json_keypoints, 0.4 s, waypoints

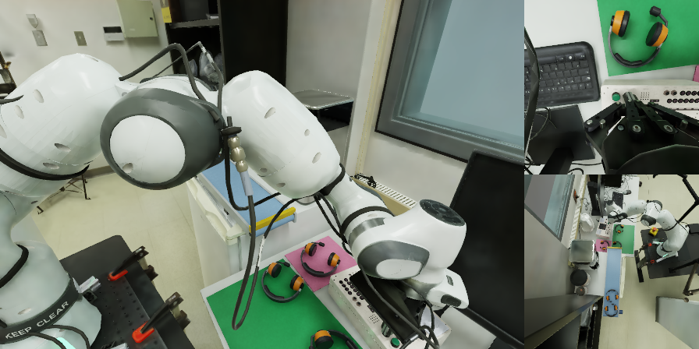R 542 -450 92, -1 1 -100, 33 94 1, 0. Camera 106 -503 697, 59 64 -50, 73 -68 -1
{"arm": {"points": [543.5, -451.1, 212.2, 539.0, -459.4, 92.1, 545.5, -440.5, 92.2]}}

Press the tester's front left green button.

{"arm": {"points": [540.2, -449.2, 204.7, 536.3, -458.0, 84.7, 542.9, -439.1, 84.7]}}
